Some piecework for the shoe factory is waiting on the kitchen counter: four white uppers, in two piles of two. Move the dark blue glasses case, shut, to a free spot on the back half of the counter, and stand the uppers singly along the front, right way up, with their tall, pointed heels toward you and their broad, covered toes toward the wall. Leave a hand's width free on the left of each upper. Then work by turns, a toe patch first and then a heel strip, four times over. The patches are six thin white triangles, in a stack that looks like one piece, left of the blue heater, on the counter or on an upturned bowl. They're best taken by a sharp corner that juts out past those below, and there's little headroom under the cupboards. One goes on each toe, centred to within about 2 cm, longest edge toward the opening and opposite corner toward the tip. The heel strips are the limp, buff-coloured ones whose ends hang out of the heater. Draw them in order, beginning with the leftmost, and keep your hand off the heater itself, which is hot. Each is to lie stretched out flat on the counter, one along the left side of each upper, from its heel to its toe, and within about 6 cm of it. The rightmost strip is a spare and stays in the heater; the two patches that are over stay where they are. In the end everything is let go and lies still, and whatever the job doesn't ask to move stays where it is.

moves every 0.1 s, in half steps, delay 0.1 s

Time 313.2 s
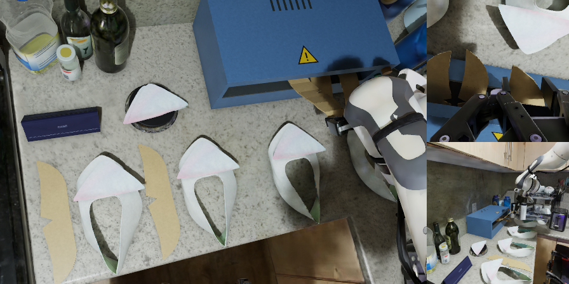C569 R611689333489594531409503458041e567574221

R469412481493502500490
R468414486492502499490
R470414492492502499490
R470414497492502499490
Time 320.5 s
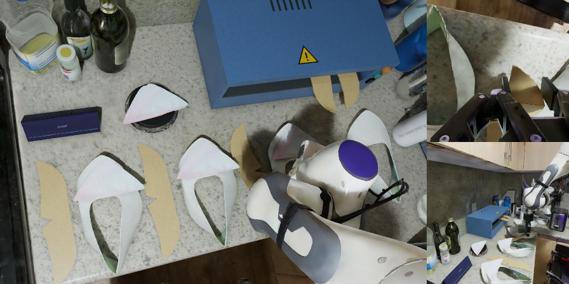C569 R582723285499599490409494458041e560571216

R521566470487506495490
R517544483490506497490
R516536488494506495490
R515530494495506496490
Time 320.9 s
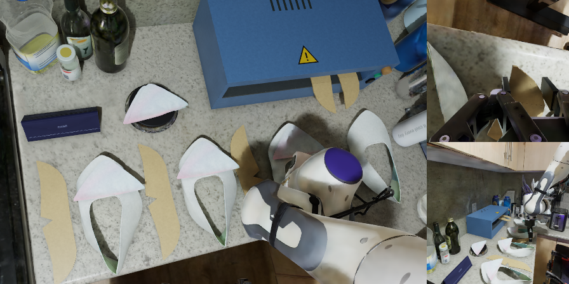C569 R583731280500599485409493458041e561574222

R515530494495506496490
R515528494495506496490
R515524497496506498490
R514522500498506497490
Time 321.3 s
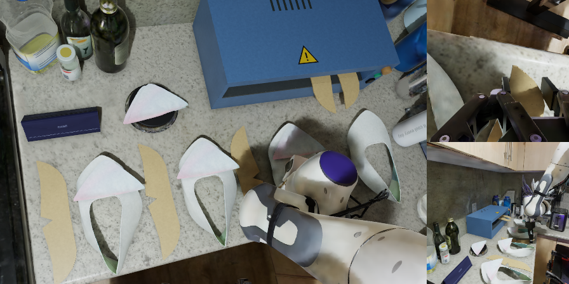C569 R583734279500599483409493459041e561575225

R514522500498506497490
R514522500498506497490
R513524498498506497490
R513520501499506498490
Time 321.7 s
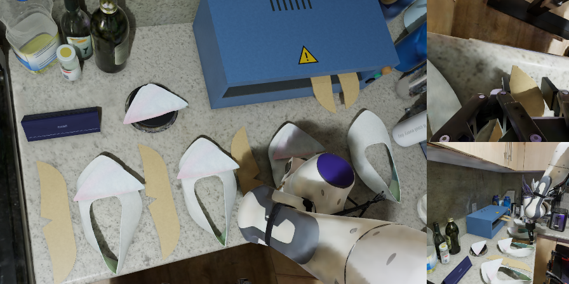C569 R584736278501599483409493459041e561576226

R513514501499506498490
R511510502499506498490
R511506502499506498490
R511506502499506498490
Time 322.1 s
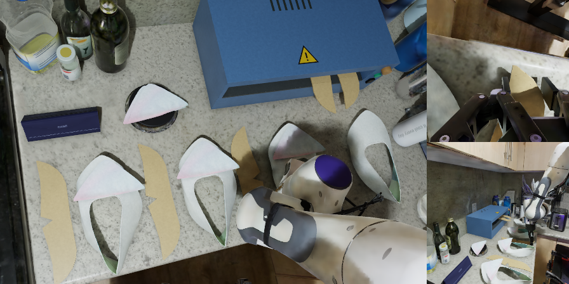C569 R584737278501599483409494459041e561577228

R511506502499506498490
R510506503499506498490
R508504504
R505504504
R502502503
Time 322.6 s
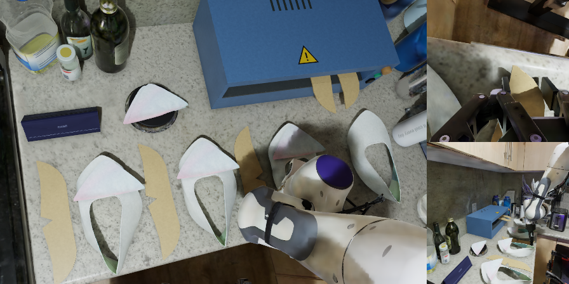C569 R585738278501598483408494461041e561577228

hold
hold
hold
hold
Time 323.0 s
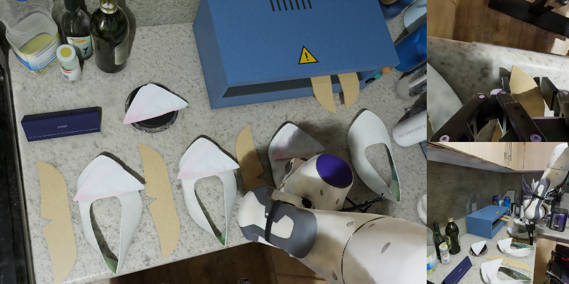C569 R585738278501598483408494461041e561578229

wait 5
R499498498498500501514
R499498498498500501510
R499498498498500501510
hold
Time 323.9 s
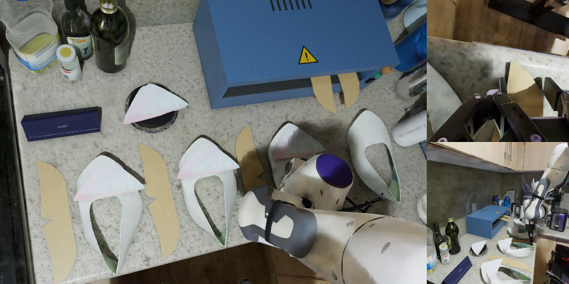C569 R585738278501598482408494461051e561578229

hold
hold
hold
hold
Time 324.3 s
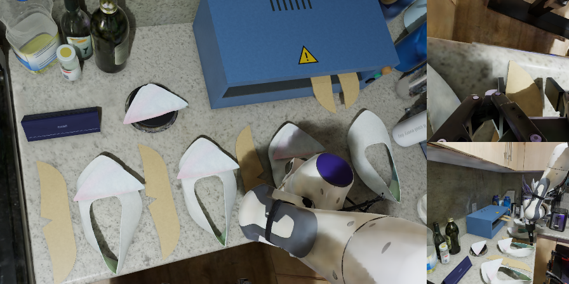C569 R585738278501598482408494461051e562578229

hold
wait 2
R497470500
R497442500
R493416507502504499500
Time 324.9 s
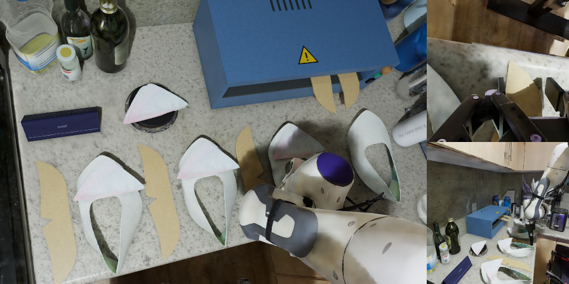C569 R585737278500598481408493462051e561576226

R489400513503510498500
R475414527504524492513
R462432540506536488513
R451458552505544487510
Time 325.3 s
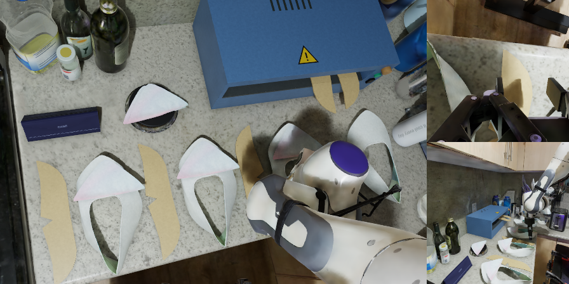C569 R583724282500599483405495470063e560572219

R446478558504550485500
R447490563504552485500
R448494564504554485500
R450500568504554485500
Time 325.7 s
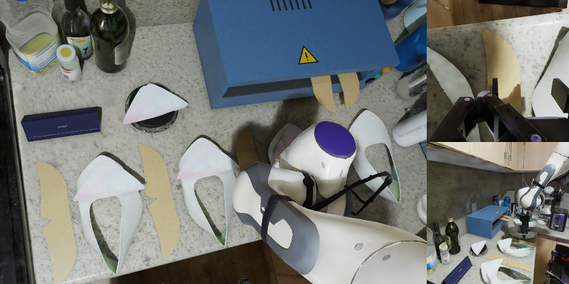C569 R574719291502599486400501495064e556571218

R450504568505554487500
R451508569505554487500
R450510571505554487500
R450510571503556488500
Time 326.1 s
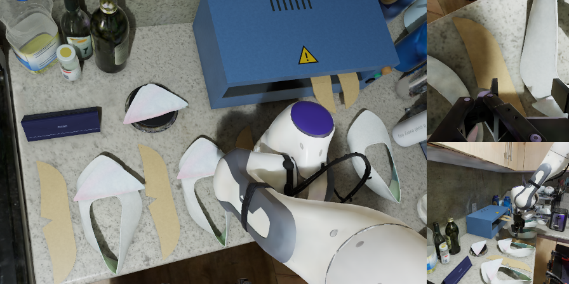C569 R566718301504599489403506522064e553573221

R449512573505556489500
R449514573505556489500
R449514573506556488500
R449516573506556491500
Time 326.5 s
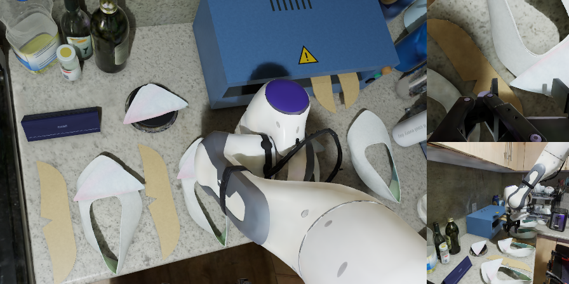C569 R558717311506599491413510548064e549575226

R446516573506558491500
R446518573506558491500
R448520574507558490500
R446522576509556491500
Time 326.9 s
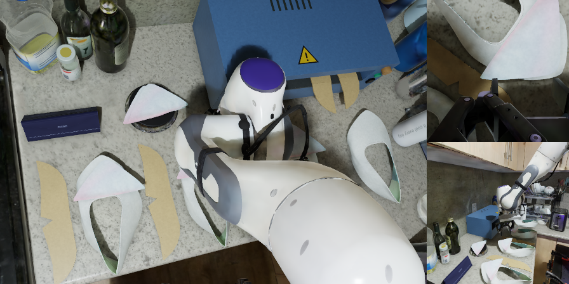C569 R550717320508599494430510570064e545579231

R445522574509556491500
R445524574507556493500
R446524576507558493500
R444524577510558493500
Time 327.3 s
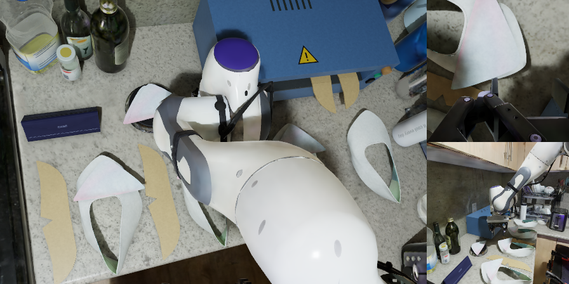C569 R542718330509599496452508587064e539584236

R446526578510556493500
R446528573510552493500
R453526565507546493500
R459526556505540494500
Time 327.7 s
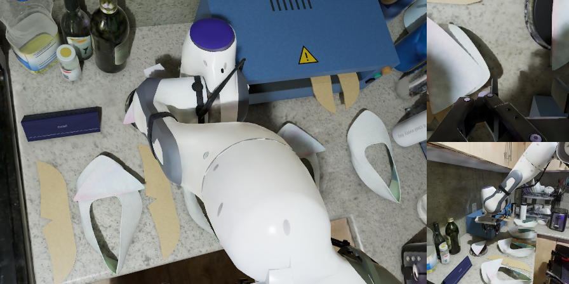C569 R534719339511599498476504597064e534589240

R473522541504528495500
R478520535504524495500
R482518530505522497500
R480516527505520497500
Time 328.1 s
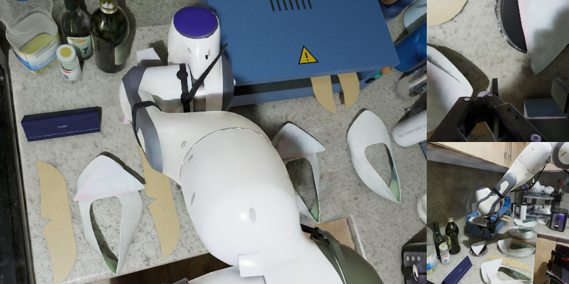C569 R531721345512599499489503599064e530594243

R479516525503518498500
R479516522502516496500
R481516521502516496500
R481516521502514496500
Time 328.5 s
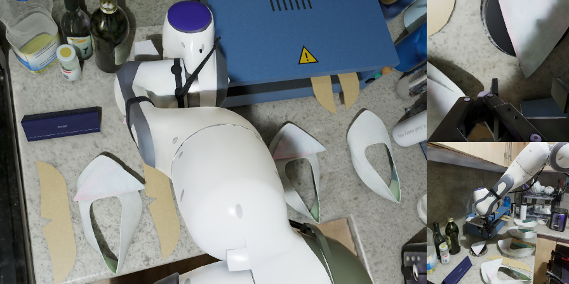C569 R529721347513599499497501600064e529596245

R483516517503512498500
R485514513502510499500
R490514510502506499500
R492512506
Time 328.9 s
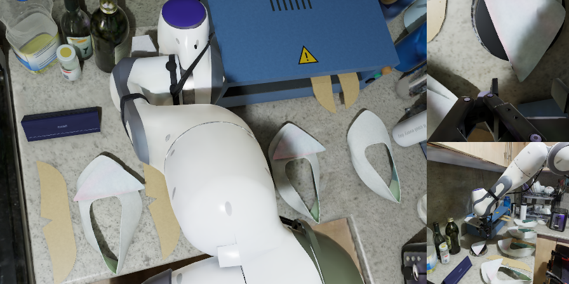C569 R528721349513599500501500600064e527597246

R493512505
R492512503
R492512503
R494512502
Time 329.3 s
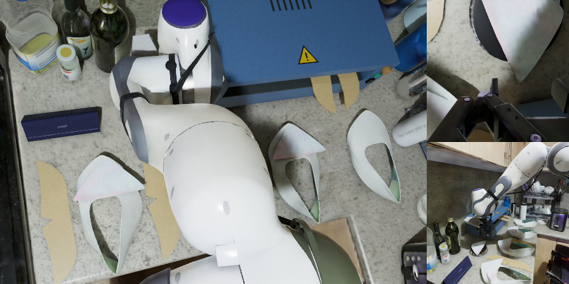C569 R527722349513599500502500600064e527598246

R495508503
R500504503
hold
hold
